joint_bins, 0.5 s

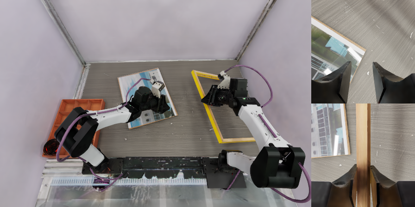R joints -2 68 47 -24 -27 10, 306 -231 155, 64 44 -64, 16 -88 -45, 19. L joints -41 93 48 17 16 -17, 296 -24 119, 46 -76 -46, -67 -63 39, 36. Camera -115 14 859, 50 2 -87, 0 -100 -2

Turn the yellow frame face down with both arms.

172 146 84 192 193 124 5 156 130 152 65 130 127 87
